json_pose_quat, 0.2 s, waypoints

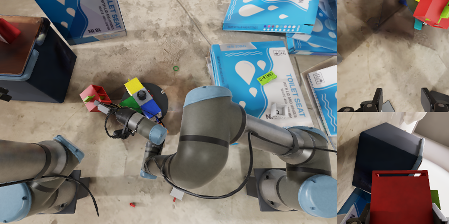R 362 293 246, 49 86 -12, -31 30 90, 73. L 342 593 374, -4 -42 -91, -63 -70 35, 54. Camera 75 7 945, 33 -1 -94, -1 -100 1
{"right": {"position": [0.362, 0.293, 0.246], "rotation": [0.303, 0.032, 0.746, 0.591], "gripper": 0.073}, "left": {"position": [0.342, 0.593, 0.374], "rotation": [0.208, 0.920, -0.329, 0.051], "gripper": 0.054}}

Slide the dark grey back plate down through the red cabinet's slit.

{"right": {"rotation": [0.303, 0.031, 0.746, 0.592], "gripper": 0.032}, "left": {"position": [0.347, 0.600, 0.365], "rotation": [0.195, 0.912, -0.356, 0.060]}}
